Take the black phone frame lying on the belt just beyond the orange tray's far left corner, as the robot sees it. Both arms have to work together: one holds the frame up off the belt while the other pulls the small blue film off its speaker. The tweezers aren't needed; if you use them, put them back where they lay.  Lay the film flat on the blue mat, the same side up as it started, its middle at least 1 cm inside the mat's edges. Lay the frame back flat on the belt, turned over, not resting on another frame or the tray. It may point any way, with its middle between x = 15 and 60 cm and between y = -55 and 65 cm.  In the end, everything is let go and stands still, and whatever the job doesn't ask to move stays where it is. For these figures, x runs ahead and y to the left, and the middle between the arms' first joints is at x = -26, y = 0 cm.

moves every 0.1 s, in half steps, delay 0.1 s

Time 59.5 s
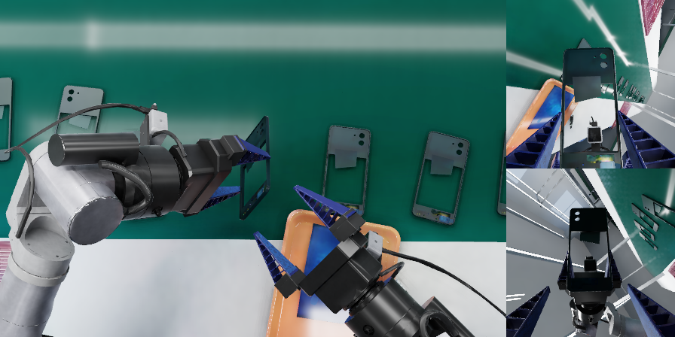C573 R506716304434499575450575457104e572710189 L499721319569566531551426544075e421705250

Re518496504
R496502498 L502496500
L502496500
hold
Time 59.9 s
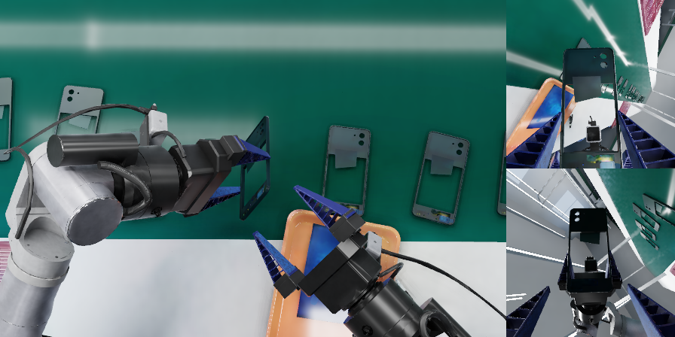C573 R506716304434499575449574457104e573709190 L499721319569565531551426544075e422706249

hold
hold
R489500511498500500484
R482500523498500500484
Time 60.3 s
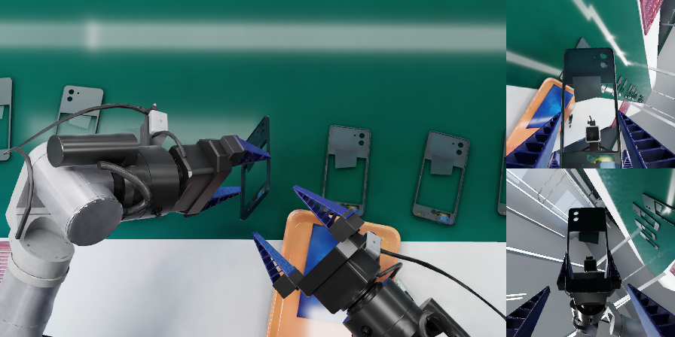C573 R505716304434499575449574456101e573710190 L499720319569565532550425544075e422706249

R478498522502498500490
R487500513
R491500509e513502517
R491498511e516500519
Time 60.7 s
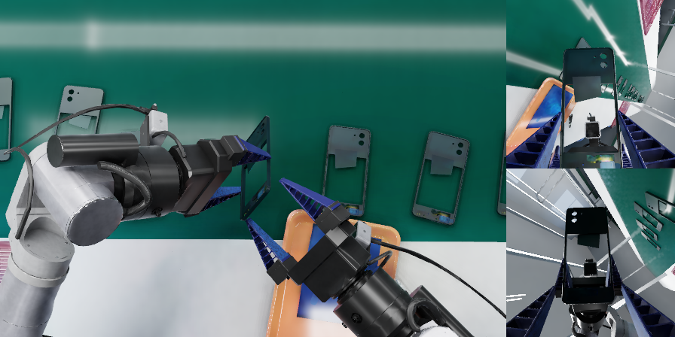C573 R502716308434499575449574456088e574711195 L499720319569565532550425544075e422706249

R489500511
R489500509
R491500509
R491500509
